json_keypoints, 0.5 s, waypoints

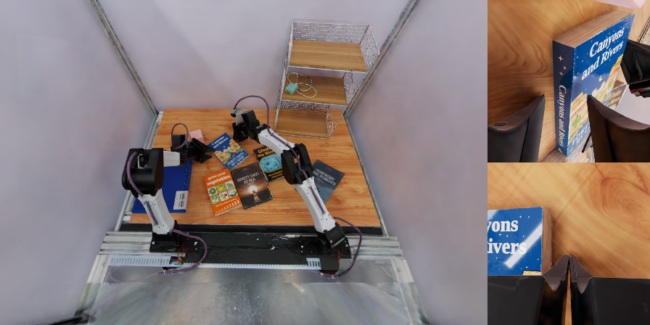R 549 79 19, 48 63 -61, 65 -72 -23, 0. L 441 204 26, 63 -48 -61, 43 -44 79, 39. Camera -114 11 864, 51 2 -86, 2 -100 -1
{"right": {"points": [490.8, 3.8, 92.3, 542.1, 86.7, 21.5, 555.1, 72.3, 16.9]}, "left": {"points": [365.1, 261.9, 99.5, 453.3, 191.2, 49.7, 428.2, 217.1, 3.1]}}

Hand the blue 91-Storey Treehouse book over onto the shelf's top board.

{"right": {"points": [472.9, 21.2, 80.2, 520.7, 102.2, 5.1, 533.8, 87.8, 0.5]}, "left": {"points": [384.7, 243.4, 101.8, 472.7, 172.3, 52.4, 449.1, 199.0, 6.2]}}
